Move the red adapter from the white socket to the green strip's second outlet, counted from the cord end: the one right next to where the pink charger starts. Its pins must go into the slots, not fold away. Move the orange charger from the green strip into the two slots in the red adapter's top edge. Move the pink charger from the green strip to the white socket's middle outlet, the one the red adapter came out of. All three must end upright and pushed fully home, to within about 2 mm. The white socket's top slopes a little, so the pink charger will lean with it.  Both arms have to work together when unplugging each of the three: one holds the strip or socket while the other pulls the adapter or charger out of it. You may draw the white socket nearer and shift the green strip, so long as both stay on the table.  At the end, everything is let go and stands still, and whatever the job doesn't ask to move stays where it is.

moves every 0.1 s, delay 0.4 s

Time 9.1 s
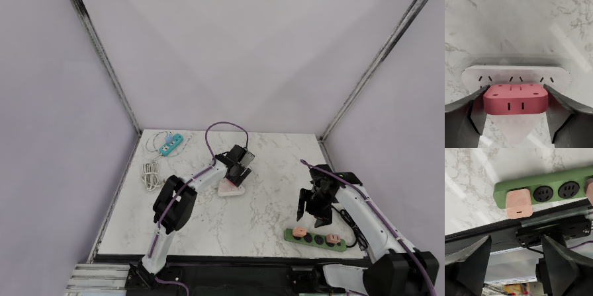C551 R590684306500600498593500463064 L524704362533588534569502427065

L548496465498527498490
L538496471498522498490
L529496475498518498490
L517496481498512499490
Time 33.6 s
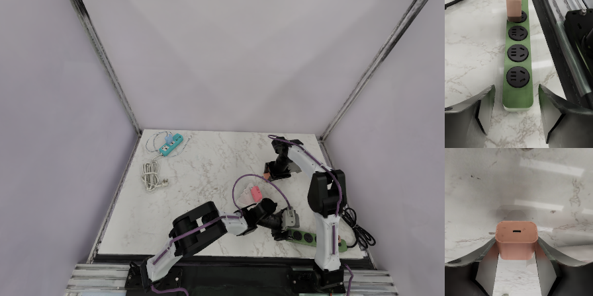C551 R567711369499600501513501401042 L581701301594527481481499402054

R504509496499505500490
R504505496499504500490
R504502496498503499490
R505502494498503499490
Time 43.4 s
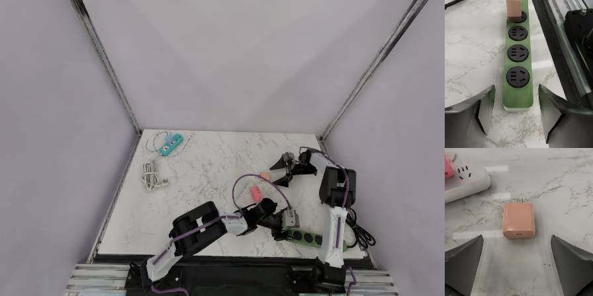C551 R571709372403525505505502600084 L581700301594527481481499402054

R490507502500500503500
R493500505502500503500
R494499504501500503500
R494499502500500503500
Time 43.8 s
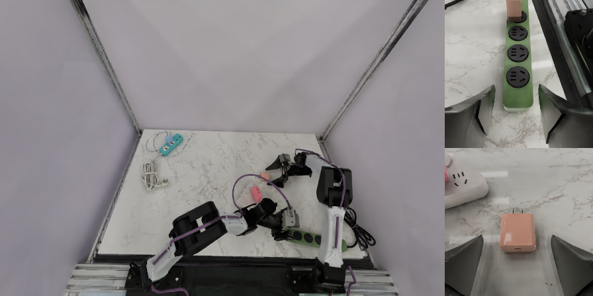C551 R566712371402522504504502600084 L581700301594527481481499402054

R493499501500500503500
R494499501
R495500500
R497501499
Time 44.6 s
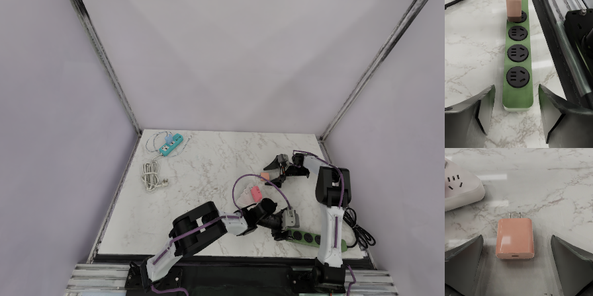C551 R564712372402520504505501600084 L581700301594527481481499402054

R501502499
R501502499
R501502499
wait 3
R501501500500500500460
R501501500500500500460
R501501500500500500460
R500501500500500500460
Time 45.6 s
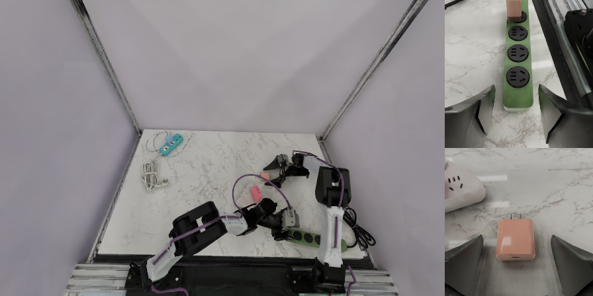C551 R564712372402519504505501600084 L581700301594527481481499402054

R500501500500500500460
R500501500500500500460
R500501500500500500460
hold
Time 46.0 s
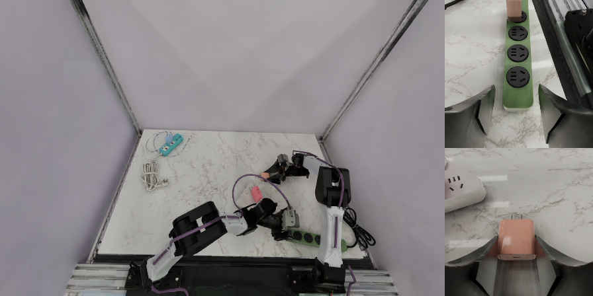C551 R563712372402519504505501600042 L581700301594527481481499402054

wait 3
R500491500
R500482500
R500468500499502497490
R499454500499504495490
R499446501498511486490
R500442504500517477490
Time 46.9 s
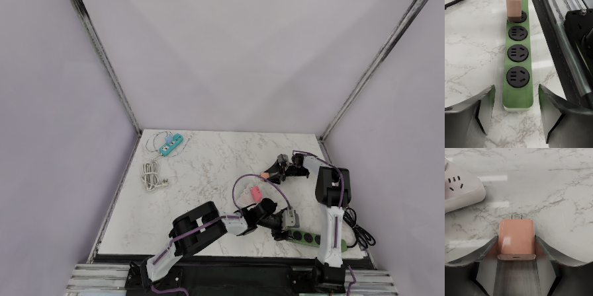C551 R563712372402519504505502600042 L581700301594527481481499402054

R499445508499523469490
R500452514499528465490
R502462516496533464490
R507470513493536463490
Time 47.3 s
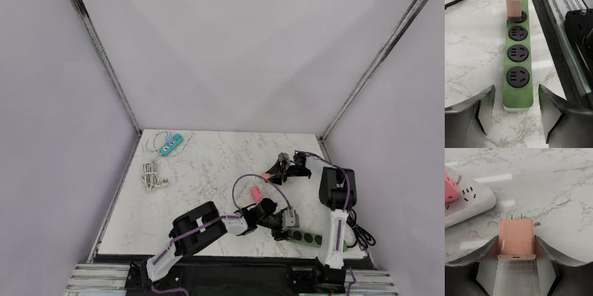C551 R563706368403524507509510599042 L581700301594527481481499402054

R510474510490540466490
R512475507488543469490
R513472506486547475490
R514469506487549479490
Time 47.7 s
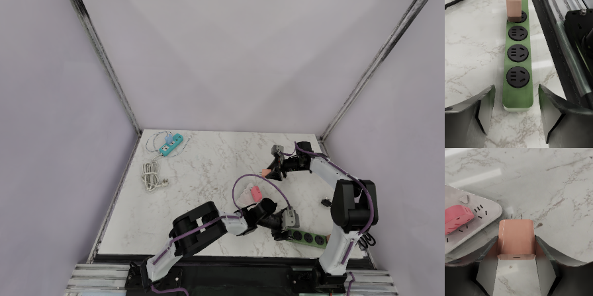C551 R560693366417553520529510595042 L581700301594527481481499402054

R514467503487550481490
R513468501487550482490
R511471499486550482490
R510479496484550482490
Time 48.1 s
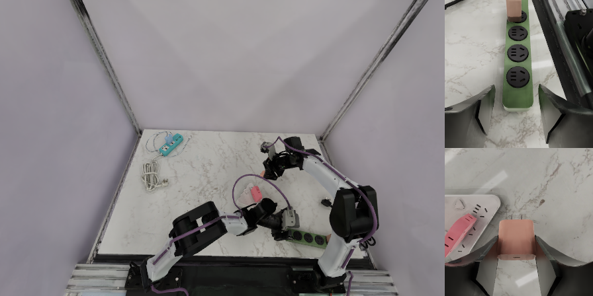C551 R559692364441576528556513582042 L581700301594527481481499402054

R511489492481550483490
R511491487480550484490
R511490485481549490490
R510488483482548495490
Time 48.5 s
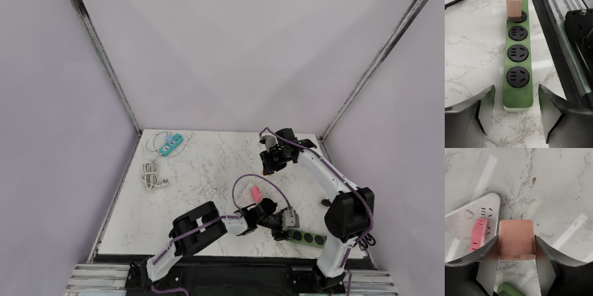C551 R559684363470590531588513547042 L581700301594527481481499402054

R508488482483547499490
R505488484484546502490
R504489486484546503490
R503490487484546503490
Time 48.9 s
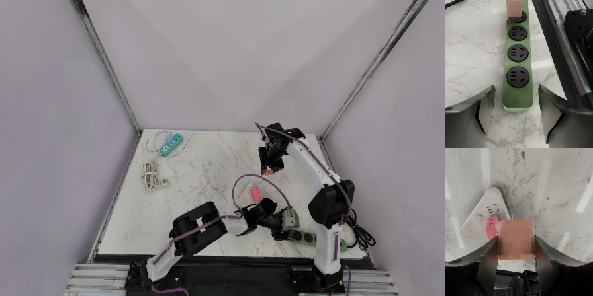C551 R558684361489598519599509510042 L581700301594527481481499402054

R501490488484546503490
R499490489483545503490
R497491489485542504490
R498493488486539505490
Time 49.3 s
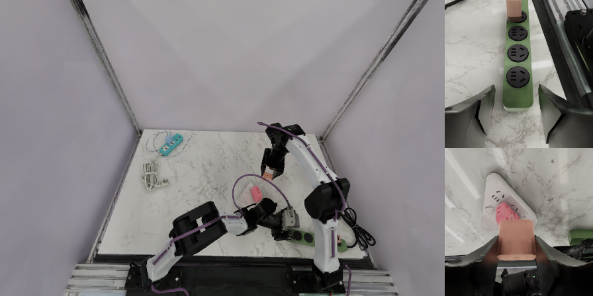C551 R558682355492600503595509469042 L581700301594527481481499402054

R499496484487536507490
R498490485492533508490
R497481493499530509490
R495478500504527508490
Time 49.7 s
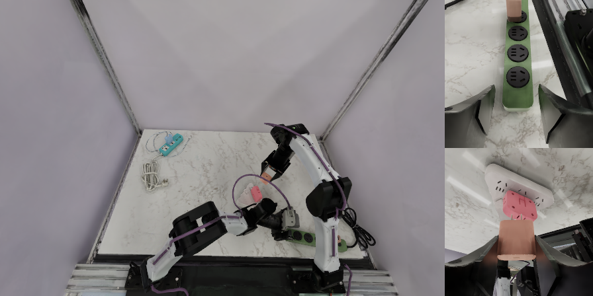C551 R557682351483598488571504430042 L581700301594527481481499402054

R495486505506520506490
R495496507506514503490
R497497509506509501490
R500494510507506500490
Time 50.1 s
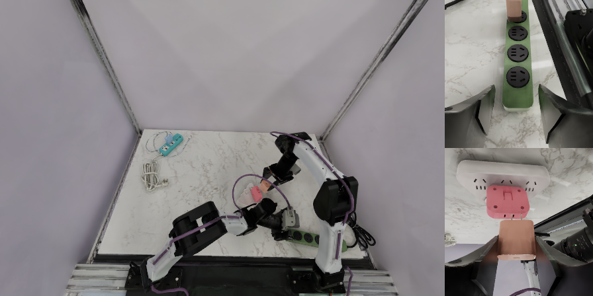C551 R556685343472593477548493413042 L581700301594527481481499402054

R501489509507504500490
R502488507507503499490
R503488505506503499490
R504489505506503498490
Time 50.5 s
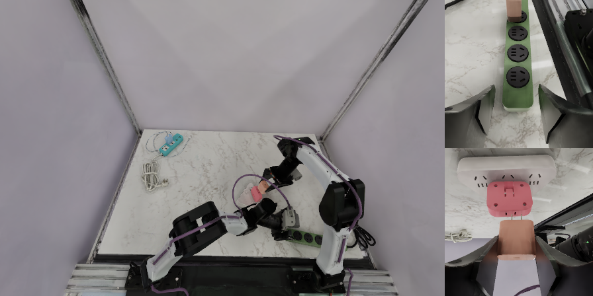C551 R554686343465592480537493407042 L581700301594527481481499402054

R504489504505502498490
R504492503504502498490
R504497502502501498490
R504501502
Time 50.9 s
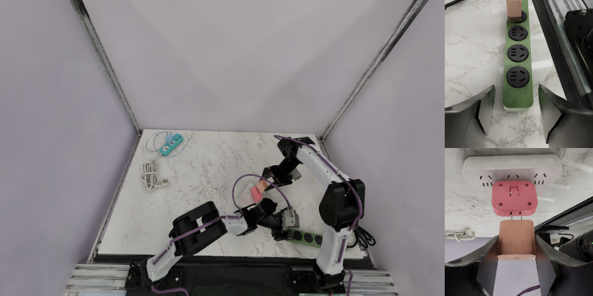C551 R554686344464592482536495407042 L581700301594527481481499402054

R503503502
R502502501
R501502501
hold
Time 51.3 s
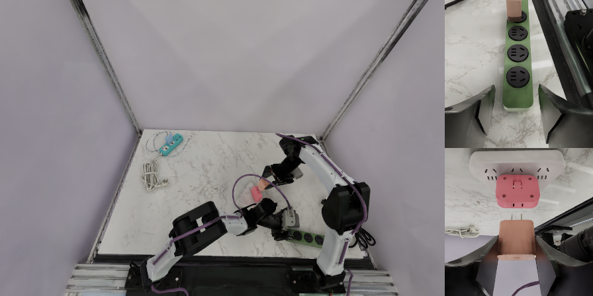C551 R554683344464592486534499406042 L581700301594527481481499402054

hold
hold
R497503499500502500490
R495505497501504500490
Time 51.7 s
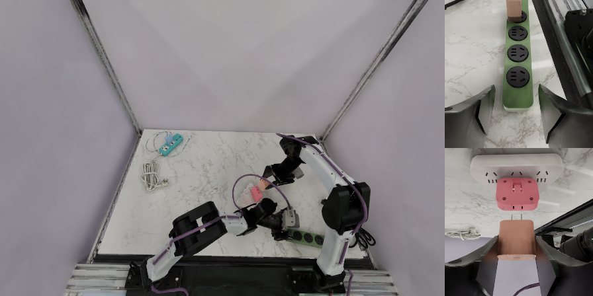C551 R555683345466593486534499406042 L581700301594527481481499402054

R494506496501506500490
R493503495501505501490
R494500498503504501490
R493500499503503501490
R494501498
R494500498
R494498498
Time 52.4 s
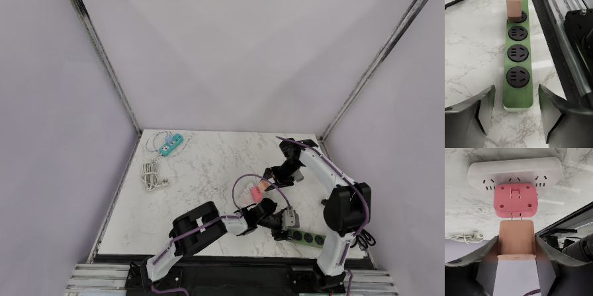C551 R555686344466593487529497404042 L581700301594527481481499402054

R494497496
R494497495
R494497495
R495497496
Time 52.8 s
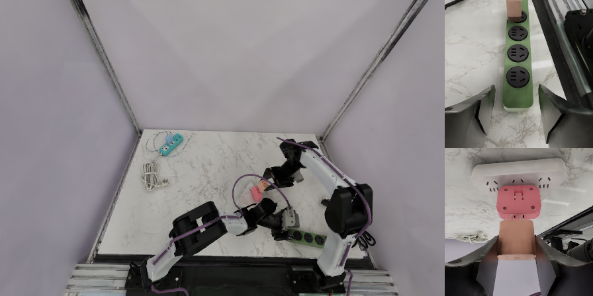C551 R555687345465593490526499403042 L581700301594527481481499402054

R497498498
hold
hold
hold
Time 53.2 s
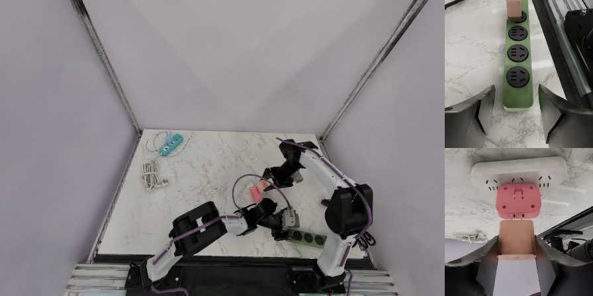C551 R554686344465593490526500404042 L581700301594527481481499402054

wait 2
R499499499
R498499498
R498499498
R498499498
R498498499
R498498499
R499498499
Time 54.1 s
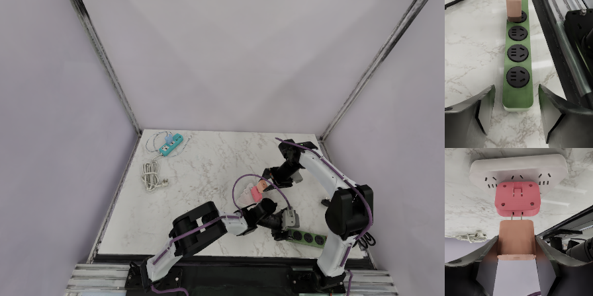C551 R553686344465593490527500404042 L581700301594527481481499402054

hold
hold
hold
hold
R499502500
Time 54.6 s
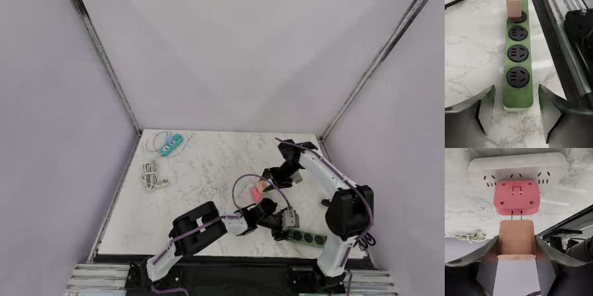C551 R553686343465593490527500404042 L581700301594527481481499402054

R499504500
R498508500
R497510500
R497508501
R498505501
R499503501
R499502501
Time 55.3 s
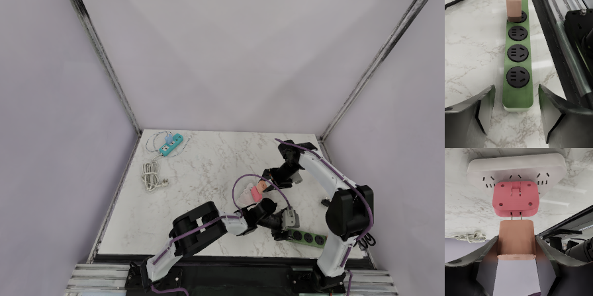C551 R553687343465593490527500404042 L581700301594527481481499402054

R499502501
hold
hold
hold
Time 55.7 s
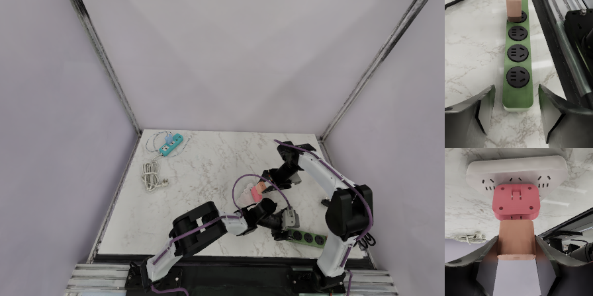C551 R552688343465593490527500404042 L581700301594527481481499402054

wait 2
R499507499
R499513498498499499490
R499518495496499498490
R500520494495499498490
R500512497497499499490
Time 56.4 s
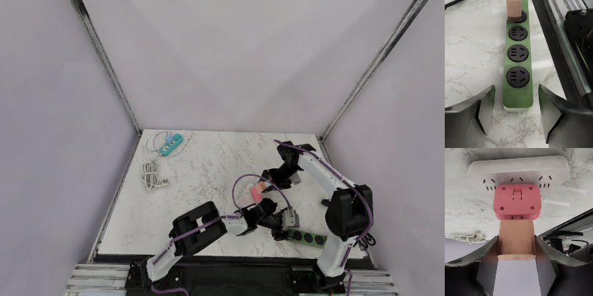C551 R552688343465593491527500404042 L581700301594527481481499402054

R501504501500500499490
R502504501
R502504501
R502504501
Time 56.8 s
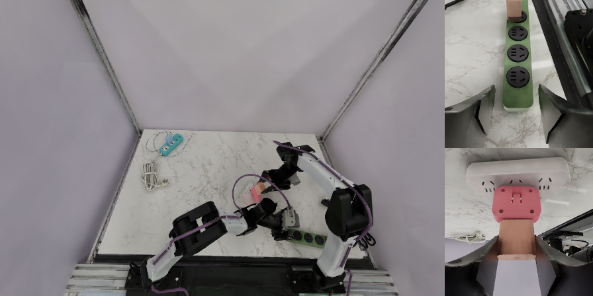C551 R551689343464593490527500404042 L581700301594527481481499402054

R502504501
R502504501
R502504501
R502504501
R502504501
R502504501
R502503501
R502503501
R502503501
R502503501
R502503501
R502503501
R502503501
R501503501
R501503500
R501502501
R501502500
R501502500
R501502500
R501502500
R501502500
R501502500
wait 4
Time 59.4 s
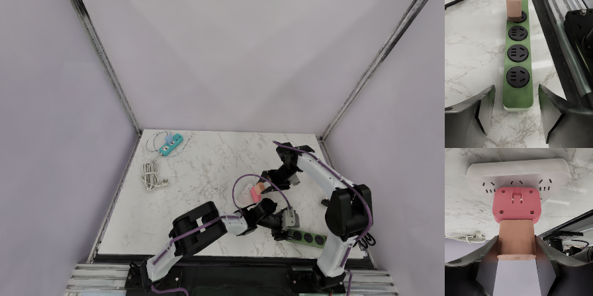C551 R551690343464593490527501404042 L581700301594527481481499402054

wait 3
R499498500
R499498500
R499498500500500501523
R500498500500500501523
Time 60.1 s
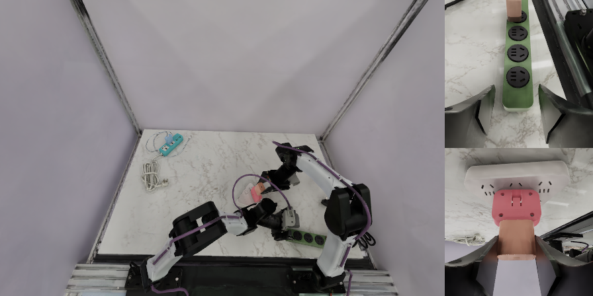C551 R551691343465593490527500404042 L581700301594527481481499402054

R499498500500500501522
R496492499500500504500
R495488498501500505500
R495488498501500505500
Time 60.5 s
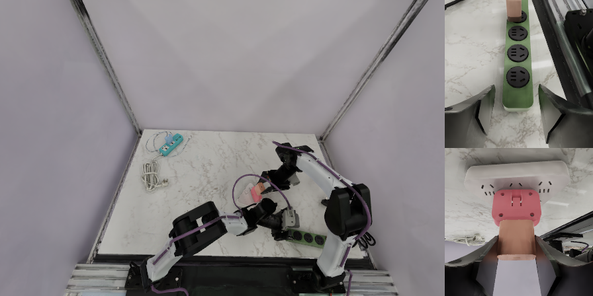C551 R552692343466594490527499404052 L581700301594527481481499402054

R495488498501500505500
R499479499501500505500
R504471501501500503500
R511458502
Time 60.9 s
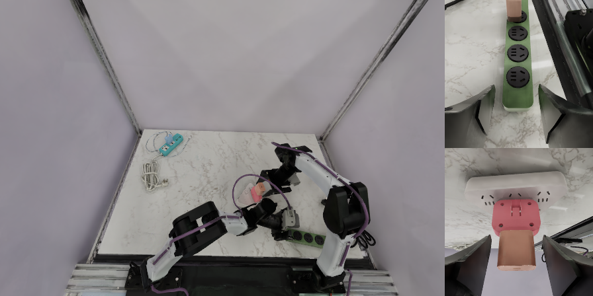C551 R553694343469594489527498404064 L581700301594527481481499402054

R516448504
R523458502503495500500
R528472496502490498500
R539488492503480494500
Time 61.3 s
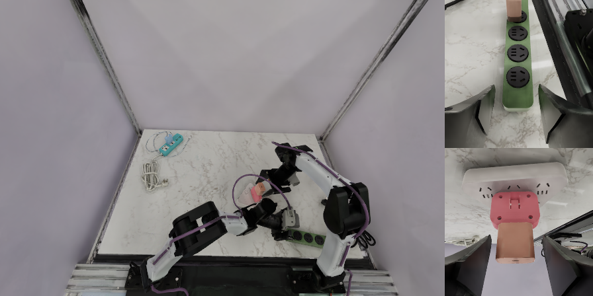C551 R552690343466593488527498404064 L581700301594527481481499402054

R548496493505472491500
R559503493508466489500
R565510491507463488500
R569515482506463487500 L506502498500500501524
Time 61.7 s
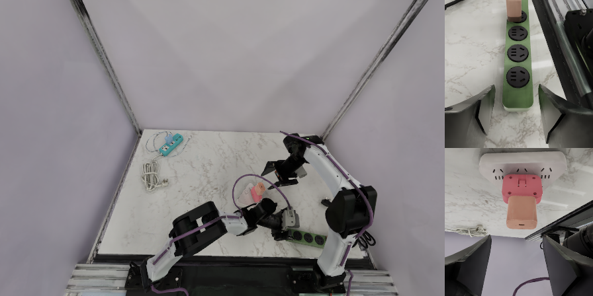C551 R557679345465593491531503405064 L581700301594527481481499402054

R571515477506463487500 L513504497500500503524
R573516468506465488500 L522507496501500504518
R574512463508467489500 L529511494501500506500
R575507463510469490500 L530520490500500509500
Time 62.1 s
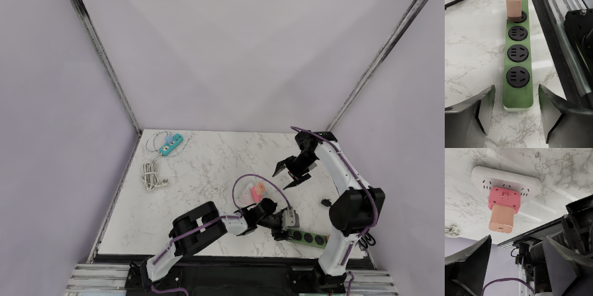C551 R571677344473596492555509417064 L581700301594527481481499402057

R575505465512469490500 L528526490500500511500
R571509465511470490500 L523526492500499511500
R568513463509470490500 L519523495500499510500
R556516460508473490500 L510520497500499508500
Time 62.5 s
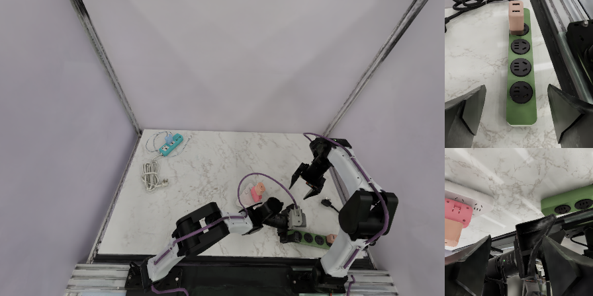C551 R590682333482598488577506436064 L588698300595526481480501402077

R547517459507476491500 L505517498500499506500
R534518459506480492500 L501515499501499505500
R526517461505484493500 L501513498501499504500
R521518462504487493500 L502511498501500503500
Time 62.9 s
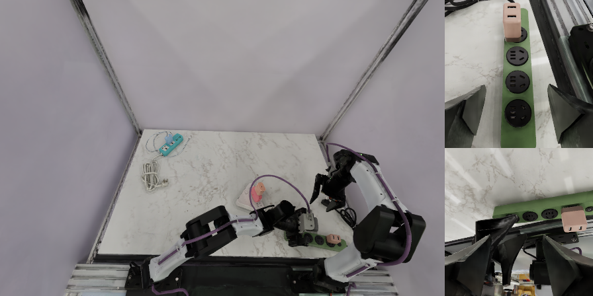C551 R607684322488599493588507453064 L595701298593532480479499402077

R519518462503489494500 L502511498
R517515469503491494500 L502509498
R516512476502492495500 L501506498
R513508488501493495500 L501502499
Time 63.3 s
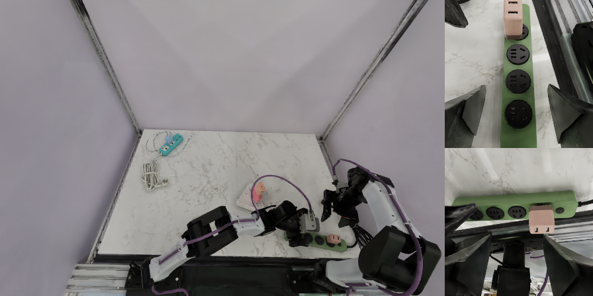C551 R616689307493600497595506469064 L596703298592534481480499402077

R511506495500495496500 L501498500
R509504498500497496500 L501497501
R508503498500498497500
R507503498499499497500
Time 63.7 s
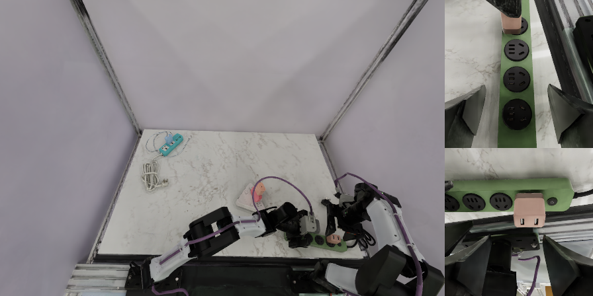C551 R618693295495600500597505476064 L596706298591537481480499402077

R507503498499499497500
R505502498
R504502498
R502501499
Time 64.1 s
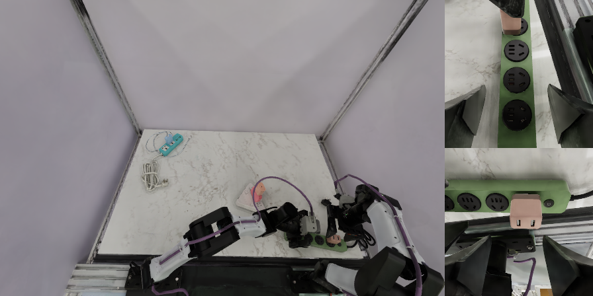C551 R619694295496600501598504479064 L596706298591537481480499402077

hold
hold
hold
hold
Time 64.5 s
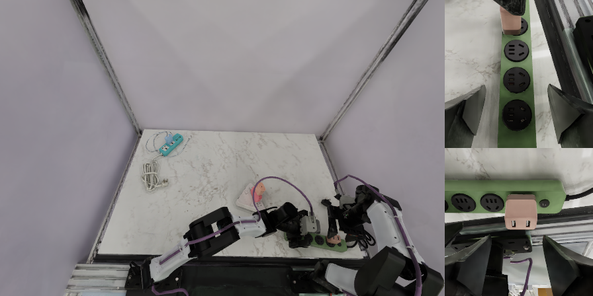C551 R621694294498600500598502480064 L596706298591537481480499402077

R501506500 L509503499
R503512500500500499500 L517506498
R503522500 L528513496500500501500
R504529502 L532524491499500504500
R504527504 L526528489499500506500
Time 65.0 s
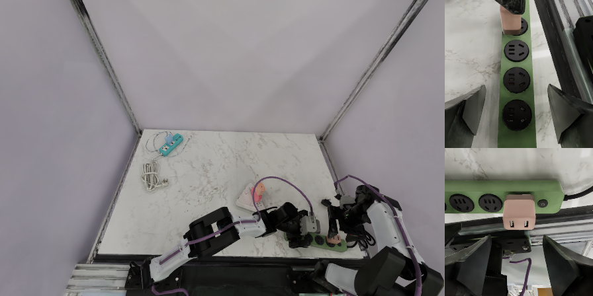C551 R621694294499600500598501480064 L596705298591537481480499402077

R505523506 L518529490498499506500
R505513507 L506522494498498506500
R504507506 L501514499498498504500
R503503504 L498508500498498503500
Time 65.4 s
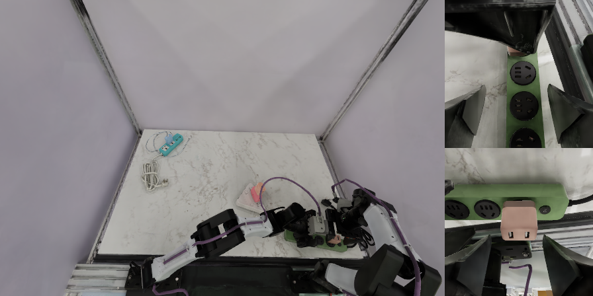C551 R621701293499600499598501480064 L606706297592534481479502402077

R501502501 L499505500498498502500
R500502500 L499505500498498502500
R500502500 L499505500498499502500
R500502500 L499505499498499502500
